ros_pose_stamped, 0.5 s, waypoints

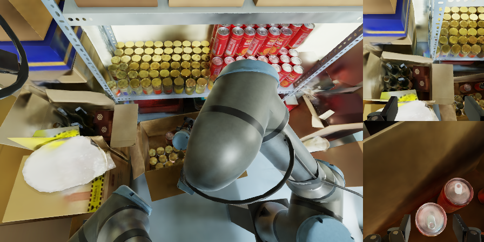R 469 -58 160, 46 -27 -85, -50 -87 0, 60. L 374 367 794, 49 2 -87, 2 -100 -1, 87. Camera 148 58 1026, 41 -8 -91, -9 -100 4
right_pose: {position: {x: 0.4690, y: -0.0583, z: 0.1599}, orientation: {x: 0.929, y: -0.249, z: 0.266, w: 0.071}}
right_gripper: {position: 0.0604}
left_pose: {position: {x: 0.3743, y: 0.3666, z: 0.7935}, orientation: {x: -0.967, y: -0.008, z: -0.255, w: 0.006}}
left_gripper: {position: 0.0871}

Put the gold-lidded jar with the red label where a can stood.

right_pose: {position: {x: 0.4599, y: -0.1939, z: 0.1436}, orientation: {x: 0.826, y: -0.498, z: 0.226, w: 0.135}}
right_gripper: {position: 0.0608}
left_gripper: {position: 0.0872}
